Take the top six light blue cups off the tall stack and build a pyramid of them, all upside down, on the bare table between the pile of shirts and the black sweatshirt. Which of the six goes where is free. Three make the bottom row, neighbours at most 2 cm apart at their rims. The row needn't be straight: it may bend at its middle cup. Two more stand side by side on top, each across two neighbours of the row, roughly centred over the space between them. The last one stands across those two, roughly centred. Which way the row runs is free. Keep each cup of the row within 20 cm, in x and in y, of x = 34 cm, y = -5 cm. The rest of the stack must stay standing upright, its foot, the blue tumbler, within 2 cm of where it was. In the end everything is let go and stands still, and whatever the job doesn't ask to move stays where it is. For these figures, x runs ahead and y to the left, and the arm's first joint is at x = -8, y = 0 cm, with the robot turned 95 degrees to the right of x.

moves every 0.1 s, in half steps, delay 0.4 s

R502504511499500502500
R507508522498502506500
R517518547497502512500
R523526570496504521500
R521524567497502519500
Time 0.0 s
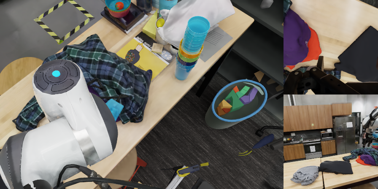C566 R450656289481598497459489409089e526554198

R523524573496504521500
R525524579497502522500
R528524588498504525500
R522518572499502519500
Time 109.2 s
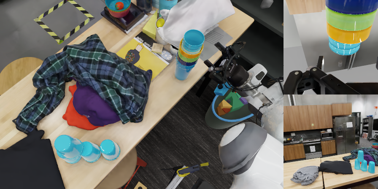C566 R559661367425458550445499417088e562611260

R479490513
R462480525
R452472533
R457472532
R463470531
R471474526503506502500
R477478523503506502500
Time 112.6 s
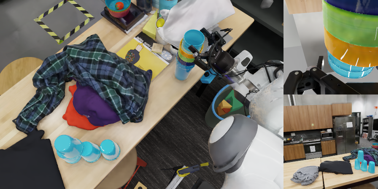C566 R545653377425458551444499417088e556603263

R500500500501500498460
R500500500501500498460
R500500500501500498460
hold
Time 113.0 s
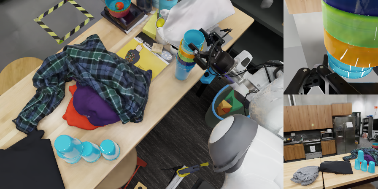C566 R545653377425458551444499417073e556603263

hold
hold
hold
R500494500
R500490500
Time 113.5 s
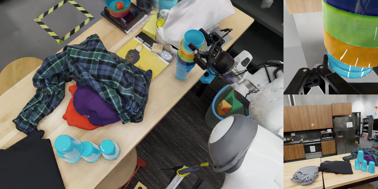C566 R545653377425458551444500417073e556603263

R500468500
R498448499
R498414499
R498386499
R498364499495498504490
R498354496492498504490
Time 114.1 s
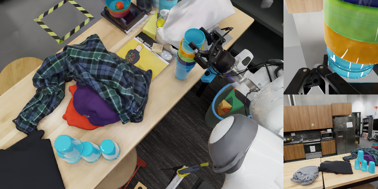C566 R545649377424458550444502417073e555600262

R495370489486494507490
R491388482479492510490
R484424473468486512490
R480452465461482515490
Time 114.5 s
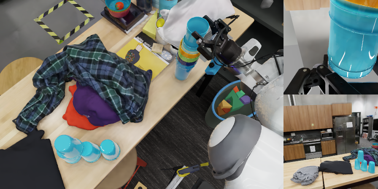C566 R544633378423458549445504417073e552592259

R473476458456476516490
R467490452451472516490
R463498447448472513490
R461500443448470513490
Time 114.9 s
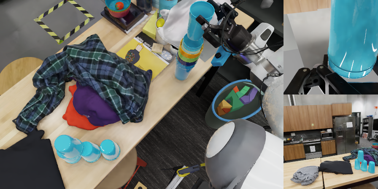C566 R542617374421461548452491413073e547581253

R459502439446472512490
R456502437446472512490
R453504433446472512490
R452506432446472510490
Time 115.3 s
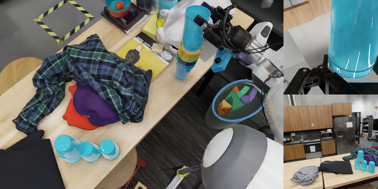C566 R536617368417467545465468412073e544576250

R448510430446472510490
R447510429446474510490
R445514427445474511490
R442516428443476510490
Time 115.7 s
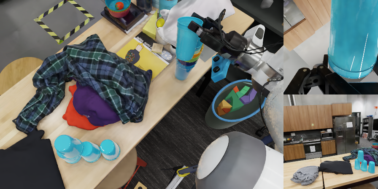C566 R529618360413475542477445419073e540571246

R441518427444476508490
R439518426444476508490
R437522425443478506490
R437524425442480505490
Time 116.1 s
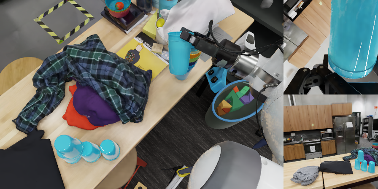C566 R523621352410481538487428432073e536566242

R436526426442482505490
R438530427440482503490
R437534429440484501490
R436536431441486499490
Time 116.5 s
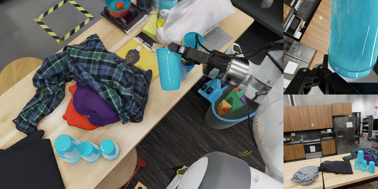C566 R514626342406487532496412452073e531563239

R456524451455490499490
R456524451455490499490
R453528447451490498490
R463522458461492498490
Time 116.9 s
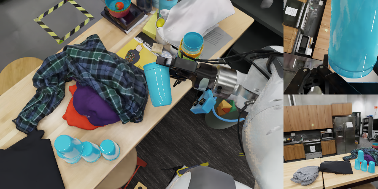C566 R504631332404494526500403477073e526559235

R458528455459492497490
R454532450452492497490
R462524460459494497490
R458528455457494496490
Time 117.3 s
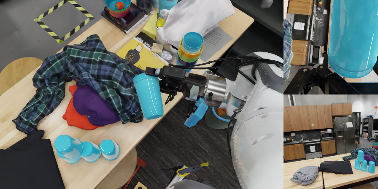C566 R497636325403499523500400496073e522557232

R453532452453494495490
R462524460460494495490
R457528457457494496490
R454534453451494494490
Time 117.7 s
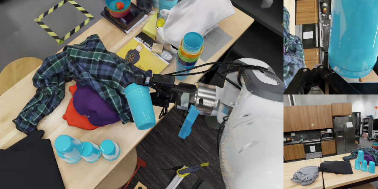C566 R491642319402504519499401514073e519556230

R462526463460496495490
R457530460457496493490
R452536456452496492490
R463526466459496492490
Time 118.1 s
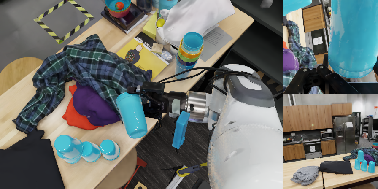C566 R484648312402510515496406535073e516555227

R456530461457496493490
R453536459451498491490
R449546454445498490490
R444550451440498489490
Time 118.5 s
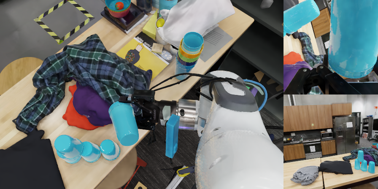C566 R478654306402515512493414551073e513554226

R446552452438500488490
R446552455440502486490
R450550460440504486490
R451548462441506485490
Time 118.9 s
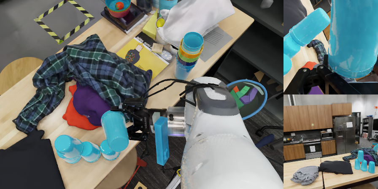C566 R471662299403522507490430571073e511554225

R453548469441508485490
R454546475442512486490
R457546481442514486490
R458546487442516486490
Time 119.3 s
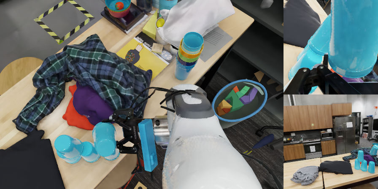C566 R464672291405530501486453587073e509553225

R462548492447516486490
R466548497452514490490
R472536503463512495490
R478534507472510498490
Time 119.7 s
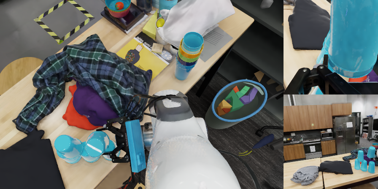C566 R459680287408539497488478597073e507554226

R481532511478508500490
R482530512483508501490
R481522514484506502490
R482518517486504503490
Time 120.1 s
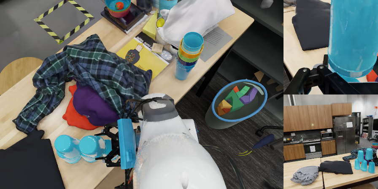C566 R457687284410543495491493599073e507554228

R482516519489504502490
R483516522491504503490
R482512524492504504490
R482512524492502504490
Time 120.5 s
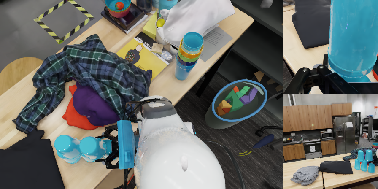C566 R457691283410544495493497600073e507555232

R482512524494502506490
R482510524495502504490
R482508524495502504490
R483504522497502505490
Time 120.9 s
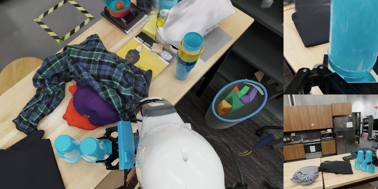C566 R457693283411544495493498600073e508556234

R483502522497502505490
R485500523497502505490
R485500523
R485500519
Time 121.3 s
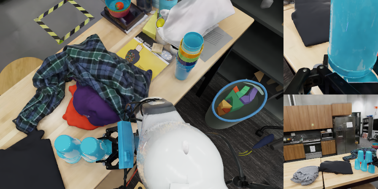C566 R457694283411544494493499600073e509557235

R489500512
R493500507
R498498503
R500496500
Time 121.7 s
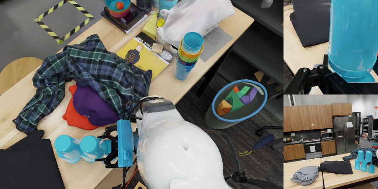C566 R456694286410543495494499600073e509557237

R501494498
R501494498
R499494497
R501494498
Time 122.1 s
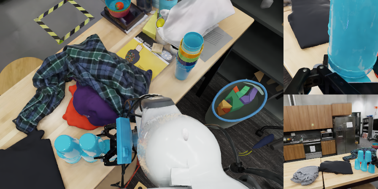C566 R455694286410543495494500600073e509558239

R499494497
R501494498
R501494498
R501496498
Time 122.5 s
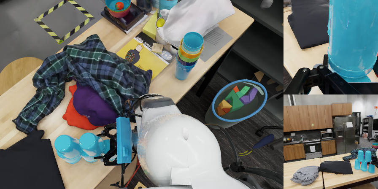C566 R455694286409542495494501600073e509558239

R502496497
R502498497
R502498497
R501500496
R502500494
R502502494
R502502494
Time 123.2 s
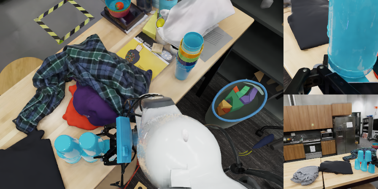C566 R455694287410542495494500600073e509558238

R502500497
hold
hold
hold
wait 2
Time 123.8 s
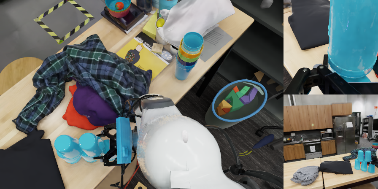C566 R455694286410542495494501600073e509558238

R501502498500500500515
R501502498500498500515
R500502500500498500515
R500500500500498500509
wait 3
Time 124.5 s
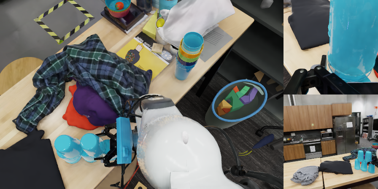C566 R455694286410542495494501600088e509558238

hold
hold
hold
hold
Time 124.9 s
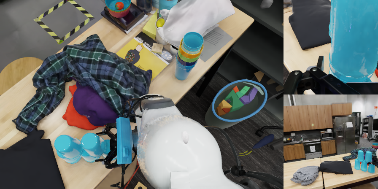C566 R455694286410542494494501600088e509558238

R507496504
R517490504
R537476505502500501500
R553464507503500502500
R567454508511500505500
R574450511520498506500
R569454512531494511500
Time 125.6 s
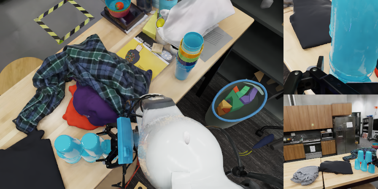C566 R458692286410542493492500600088e510557236

R562460515542492513500
R558468517548490515500
R557474519551490517500
R563476525554490517500
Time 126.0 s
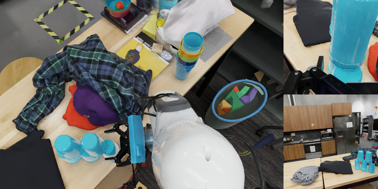C566 R468685287408540495490490599088e511556232

R567480530554490517500
R574484537555492518500
R576488541555494518500
R580494546555494518500
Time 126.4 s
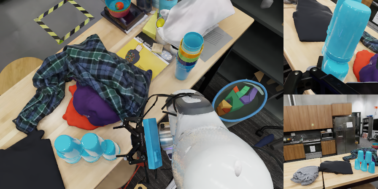C566 R476679289406534499487466593088e514556231

R583496548557496516500
R585498552557496516500
R589498554557496516500
R589500557556498513500
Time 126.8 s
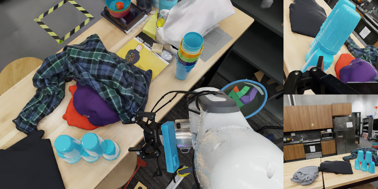C566 R487675294404527504487442580088e519557233

R591502558556500513500
R565508543541500510500
R567510544542500509500
R569508548547500509500
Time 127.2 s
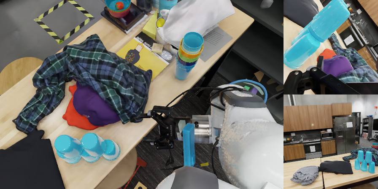C566 R498672300403520509490424564088e525560237

R554508541538500508500
R564508548542502509500
R571508552547504509500
R559510544538504508500
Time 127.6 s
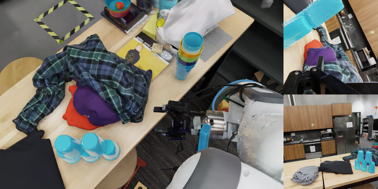C566 R509670307402514513493411545088e532565242

R567510551542506509500
R572510558549508509500
R557510552541508508500
R562510558545510508500
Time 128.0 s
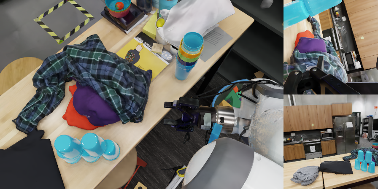C566 R516669311402510515495405530088e537568244

R568508564549512509500
R575508571557514509500
R582508576559516508500
R583510577561518509500
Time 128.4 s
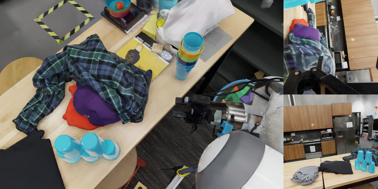C566 R524668316402506518496401513088e542573247

R581510578562518508500
R578512578562518508500
R573512578563518506500
R571512578563520503500
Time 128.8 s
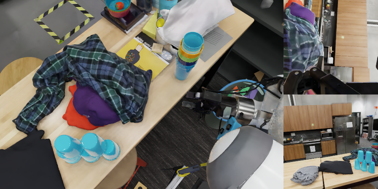C566 R534667324403500524497401489088e548579250

R568510579563522503500
R564510576563522503500
R562510573563524503500
R559510570564524502500
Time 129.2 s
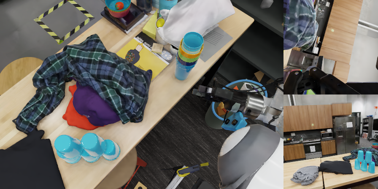C566 R543666333405493529496407463088e554586252

R557512569564526502500
R554512567562528500500
R549512566562528500500
R546510564562530498500
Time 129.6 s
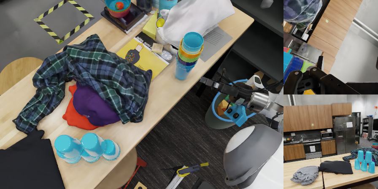C566 R551665343407485535489422439088e559594254

R543510562562530498500
R538510562560532497500
R535510559560534497500
R531512559558536495500
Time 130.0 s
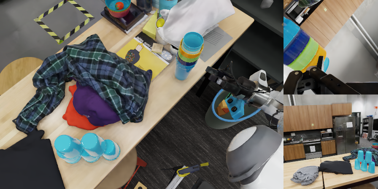C566 R555665349410479539481438424088e562600255

R527514557557536494500
R525516545543530497500
R522516543540530498500
R523516542538532497500
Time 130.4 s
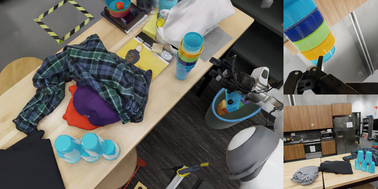C566 R558664357414471543469463412088e564606256

R520514542537532496500
R520516535528526497500
R520516535526526498500
R520516535528528497500
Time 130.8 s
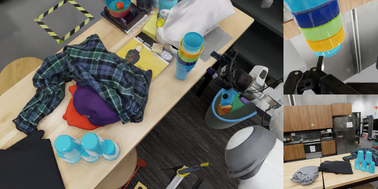C566 R557664360417466544462477410088e564609257

R520516535528528497500
R517518533526526498500
R518518531523524498500
R520518528517522499500
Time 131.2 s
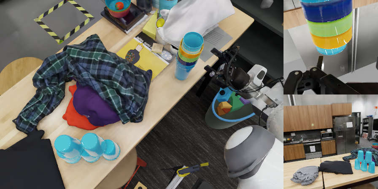C566 R557663363419463545456488411088e564610258

R522518524512520501500
R522518522509518501500
R522518522509516501500
R521518519508516503500
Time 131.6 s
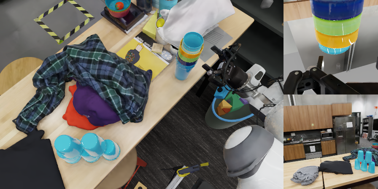C566 R556663364421460546451496413088e564611258

R519516515508512503500
R513514509505508503500
R508508506
R502502504
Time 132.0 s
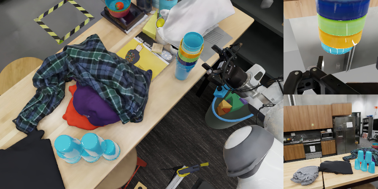C566 R557664366422460549447499415088e564612258

R499496502
R497494501
R497496501
hold
